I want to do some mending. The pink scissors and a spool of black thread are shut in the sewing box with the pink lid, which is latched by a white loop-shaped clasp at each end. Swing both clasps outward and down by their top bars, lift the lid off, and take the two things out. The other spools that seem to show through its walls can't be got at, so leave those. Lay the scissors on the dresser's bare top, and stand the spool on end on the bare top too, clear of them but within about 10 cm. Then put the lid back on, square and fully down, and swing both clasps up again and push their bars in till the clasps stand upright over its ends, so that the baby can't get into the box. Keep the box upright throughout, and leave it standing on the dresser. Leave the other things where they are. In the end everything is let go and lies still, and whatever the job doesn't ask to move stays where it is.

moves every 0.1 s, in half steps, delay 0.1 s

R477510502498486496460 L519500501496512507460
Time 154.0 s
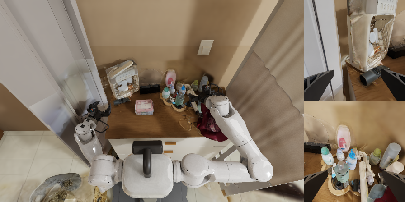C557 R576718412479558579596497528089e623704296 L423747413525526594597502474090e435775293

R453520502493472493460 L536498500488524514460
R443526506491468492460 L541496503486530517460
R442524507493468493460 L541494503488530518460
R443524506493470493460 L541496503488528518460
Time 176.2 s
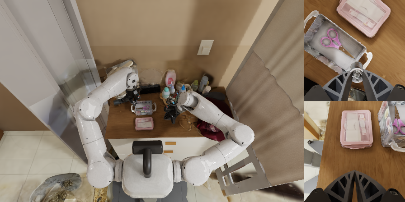C557 R527758385450587498495500600000e613698330 L472751413504600494425500434023e429668351

L452496471501480498490
L454502472501478498490e462476463
L447510465500474500490e459478461
L457506474502482501490
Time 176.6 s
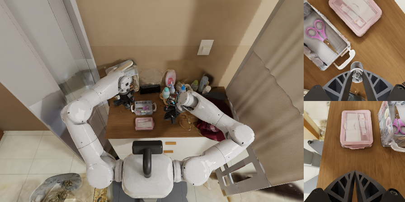C557 R527758385450587498495500600000e613698330 L462751406506600495438500422023e420664344

L472526481500484500490
L472546481500480500490
L474544481500482500490
L486540488500490500490
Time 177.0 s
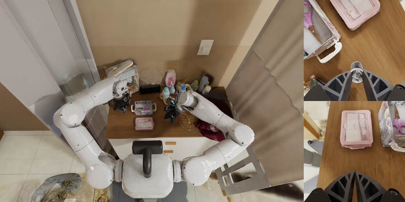C557 R527758385450587498495500600000e613698330 L456757402506600497449500414023e414664341

L496540495
L496540495
L498534496497498501490
L498528496
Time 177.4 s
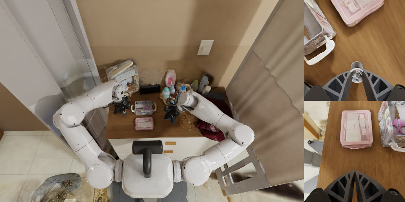C557 R527758385450587498495500600000e613698330 L455764401507600497452501412023e412666341

L498522499
L498516499500498500490
L498514499
L499514497
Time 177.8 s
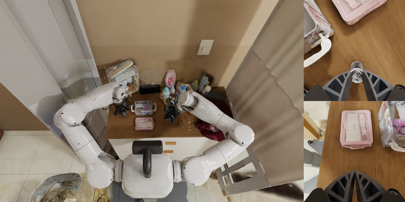C557 R527758385450587498495500600000e613698330 L455768401507600497453500412023e412667343

L498514499
L498514499
L498514499
L498508499499500502516e493512503
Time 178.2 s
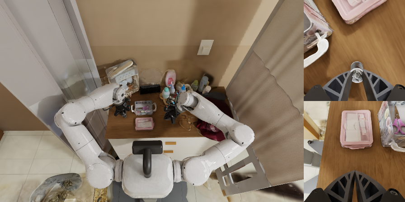C557 R527758385450587498495500600000e613698330 L454770401507600497453500412023e412668343

L498504499499500502516e493510503
L503502499500500500511
hold
hold
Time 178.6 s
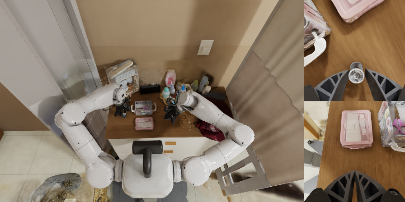C557 R527758385450587498495500600000e613698330 L454771401506600496453500412038e412669343

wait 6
L507458504500494500500
L512416508501490498500
L531408523503478495500
L543422529502468494500
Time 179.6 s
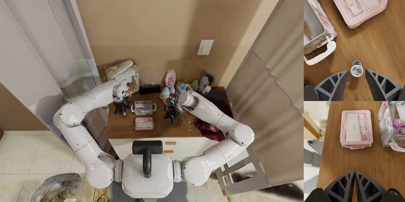C557 R527758385450587498495500600000e613698330 L456762401507600496459500409038e413667342

L552446530500468493490
L555462532500468493490e521504519
L552480527498470492494e519512522
L549490521498476492500
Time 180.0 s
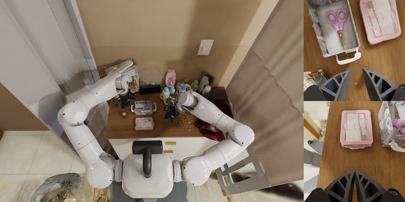C557 R527758385450587498495500600000e613698330 L467751407513599499483501401029e417665344

L538494518499480494500
L522496510499490497500
L516500508499492497500
L519498511501488496500
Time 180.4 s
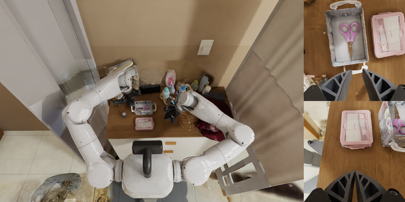C557 R527758385450587498495500600000e613698330 L473750410516599500495500400028e420666346

L519498511501490496500
L516498508499492497500
L513500506499494497500
L513500506499494497500
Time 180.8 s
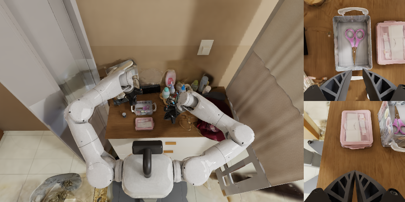C557 R527758385450587498495500600000e613698330 L477750412519598501502501400028e421667348

L512498508499494497500
L513498506499494497500
L509498504499494497500
L505500503
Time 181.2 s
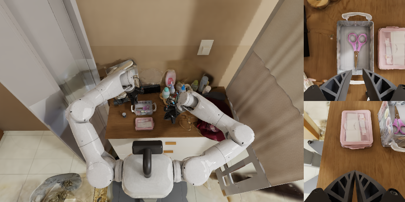C557 R527758385450587498495500600000e613698330 L479750413520598501506500400028e422668348

hold
hold
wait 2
L514524500500506500500
L529552500500512500500
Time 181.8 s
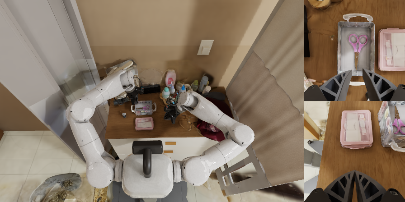C557 R527758385450587498495500600000e613698330 L480750413521598502507500400028e423668349

L522548496499510502500
L514550497499506502500
L513562499500506500500
L508554496e496534517
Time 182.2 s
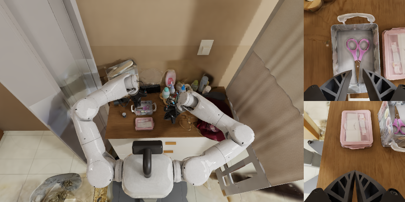C557 R527758385450587498495500600000e613698330 L484760414521598501500501400028e425672352

L502534494e493526510
L502526497
L498520499
L499514497
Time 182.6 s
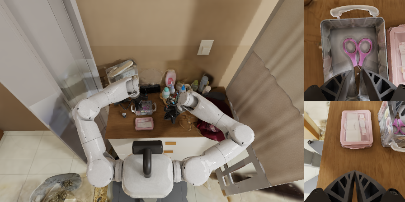C557 R527758385450587498495500600000e613698330 L485767413521598500499500400028e425677355

L498508499500500500472
L498504499500500500472
L497502498500500500486
L497502498500500500489
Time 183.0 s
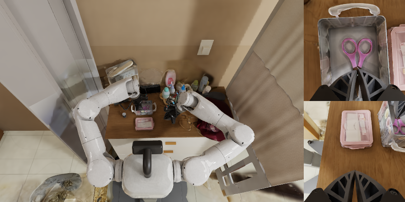C557 R527758385450587498495500600000e613698330 L485768413521598500499500400011e425678355

L497502498500500500489
L497502498499500502489
L498498499
L501494498
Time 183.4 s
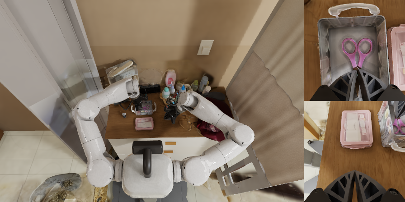C557 R527758385450587498495500600000e613698330 L485768413521598500499500400011e425678355

L506478502
L511464502
L509432504
L505406503
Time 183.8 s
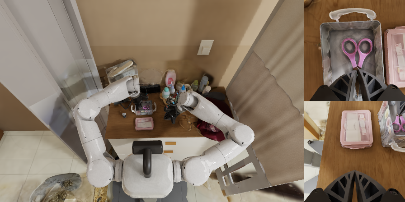C557 R527758385450587498495500600000e613698330 L486764412520598499499499400011e425676354

L504432508e493482488
L504472508e492500497
hold
hold
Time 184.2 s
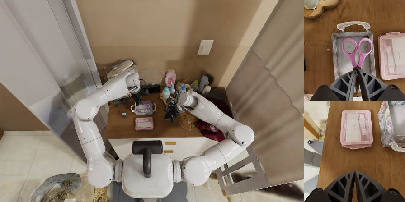C557 R527758385450587498495500600000e613698330 L487754413520598500499500400011e425672353

hold
hold
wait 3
L476498482501498498490
L453496462500494500490
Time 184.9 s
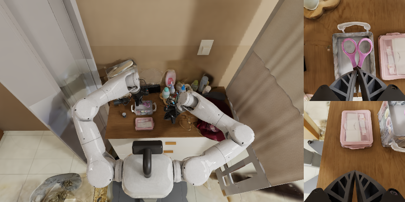C557 R527758385450587498495500600000e613698330 L486754412521598500499500400011e424672352

L452492461
L452494461501496498490
L447498457
L449498461500496500490
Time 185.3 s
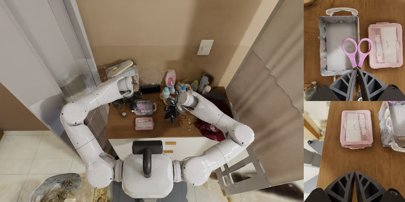C557 R527758385450587498495500600000e613698330 L476753404521598500503500400011e413671345

L452502461
L448506458500496500490
L452508461
L453514462
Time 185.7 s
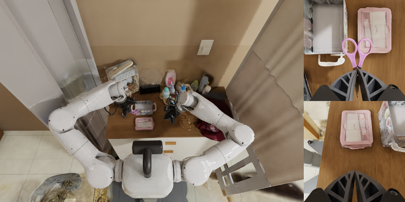C557 R527758385450587498495500600000e613698330 L466754395521598500505499400011e403671337

L450520460502498501490
L457520464
L462530467e460530463
L462542467501498498490e460538466
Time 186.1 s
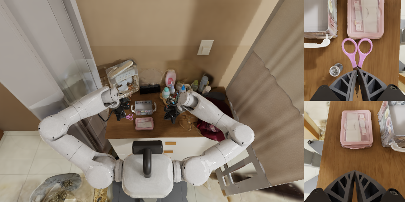C557 R527758385450587498495500600000e613698330 L457758388520598502506500400011e394675329

L469544467
L481542478
L490540486
L493538488
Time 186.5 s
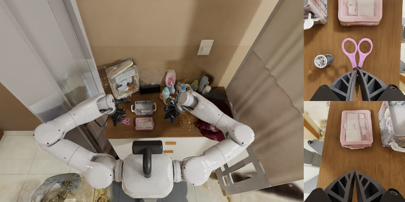C557 R527758385450587498495500600000e613698330 L451766384521598503507501400011e389680324

L496532492
L497526493
L497522493
L497518493
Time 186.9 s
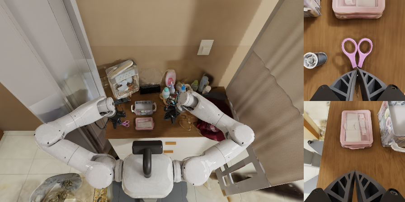C557 R527758385450587498495500600000e613698330 L450772383521598502507501400011e388683324

L499512494
L501510496
L499514497
L499514497
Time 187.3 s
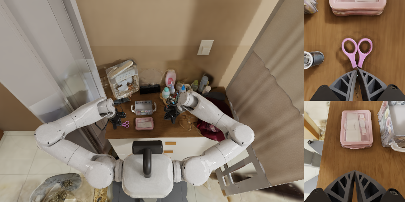C557 R527758385450587498495500600000e613698330 L450774382521598502507501400011e388683324

L501512496
L501510498
L501506498498500499515
L501504498500500500515
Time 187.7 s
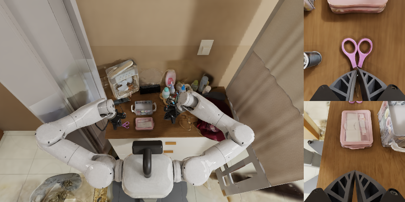C557 R527758385450587498495500600000e613698330 L450776382521598502507501400013e388684324

L499502497499500502512
hold
hold
hold
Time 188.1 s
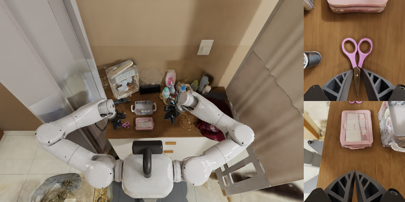C557 R527758385450587498495500600000e613698330 L450776382521598502508500400026e388684324

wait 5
R489502502 L513474502500500493500
R478504504 L524446504501502488500
R474504502 L526438512505502489500
R476504503 L538446516506500484510
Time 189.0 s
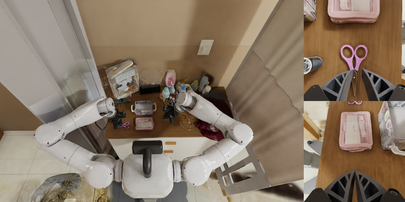C557 R525758385450587498495500600000e612698332 L453771381525597500507499400026e387683324

R476504503 L546458514503500478510
R479504503 L542466513503502481505
R484502502 L525480509503500488500
R486502503 L525486509502500489500e496516502
